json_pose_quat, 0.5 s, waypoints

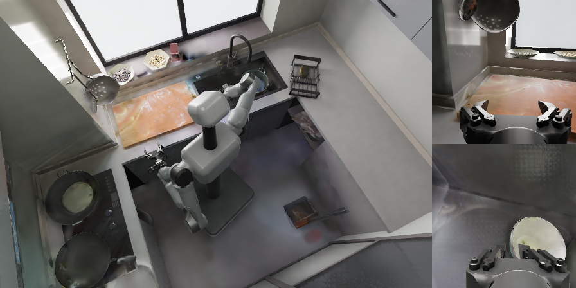R 474 -630 -104, 44 -33 -83, -23 -94 25, 25. L 415 194 173, 95 -19 -24, -19 -98 3, 89. Camera -395 335 1776, 28 -27 -92, -69 -72 0
{"right": {"position": [0.474, -0.630, -0.104], "rotation": [0.152, 0.954, -0.084, 0.244], "gripper": 0.025}, "left": {"position": [0.415, 0.194, 0.173], "rotation": [0.069, 0.784, -0.066, 0.614], "gripper": 0.089}}

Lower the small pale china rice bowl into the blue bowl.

{"right": {"position": [0.494, -0.641, -0.142], "rotation": [0.152, 0.954, -0.082, 0.244], "gripper": 0.000}}
